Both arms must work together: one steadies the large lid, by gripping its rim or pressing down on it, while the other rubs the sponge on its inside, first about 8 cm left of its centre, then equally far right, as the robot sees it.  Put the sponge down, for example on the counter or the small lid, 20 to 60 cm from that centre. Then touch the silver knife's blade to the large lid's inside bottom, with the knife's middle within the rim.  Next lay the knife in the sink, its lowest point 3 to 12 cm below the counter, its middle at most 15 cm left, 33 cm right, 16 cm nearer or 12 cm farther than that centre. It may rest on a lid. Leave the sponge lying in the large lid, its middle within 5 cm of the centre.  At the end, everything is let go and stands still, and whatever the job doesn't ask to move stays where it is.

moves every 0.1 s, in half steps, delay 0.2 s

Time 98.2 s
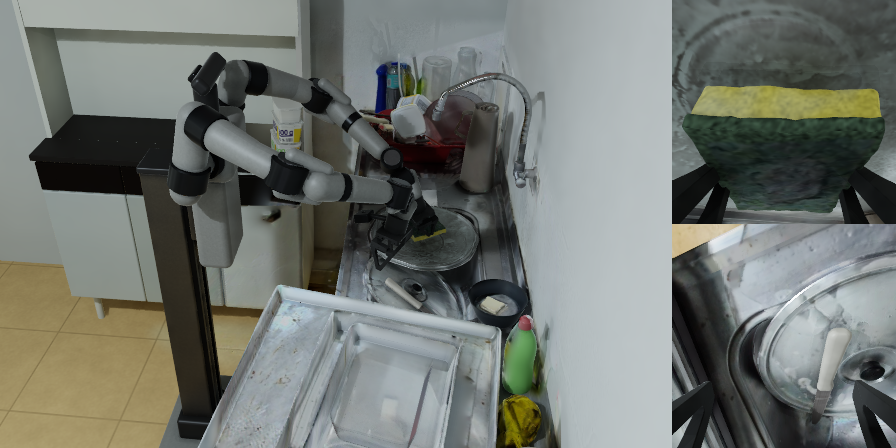C534 R533772610479597493544516588089e475684575 L568793677534592521459495591064e488700710

L504508498
L504508500
L504510500
L502514500
L502514498
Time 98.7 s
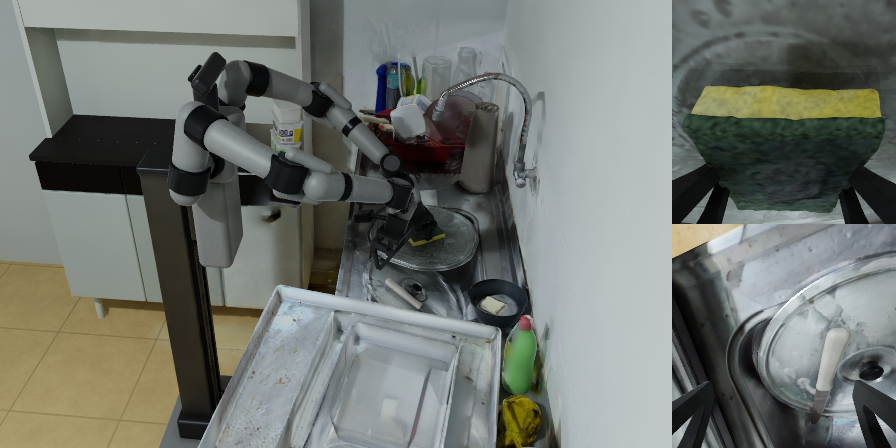C534 R533772610479597493544516588089e475684575 L568797677534592521459494591064e488702709

L504506500500500500527
L504500500498500500527
L504500500498500498523
L502502500500500500505
hold
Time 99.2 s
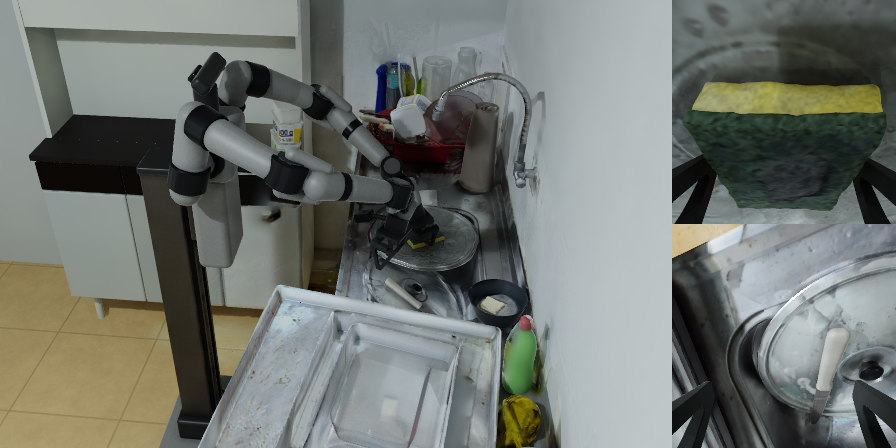C534 R533772610479597493544516588089e475684575 L568799677534592521459495591087e489704708

hold
hold
hold
hold
hold
hold
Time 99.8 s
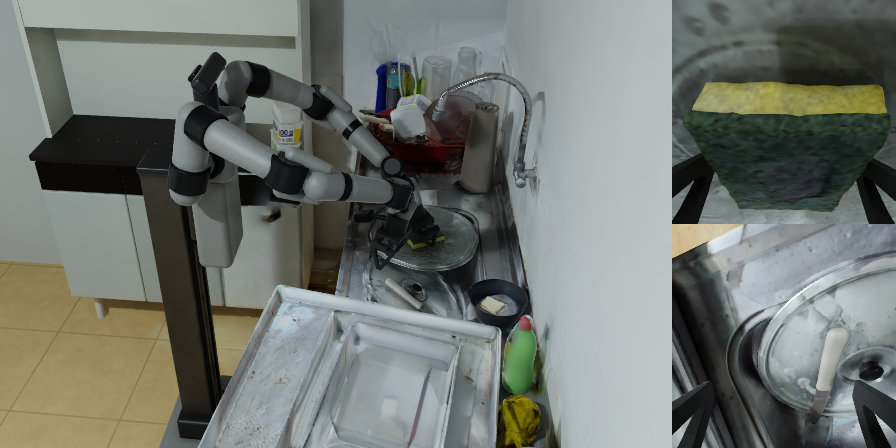C534 R533772610479597493544516588089e475684575 L569799677534592521459495591089e489703709

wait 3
L491476495
L481452490
L476420483
L475400491
L473394491
L471396489
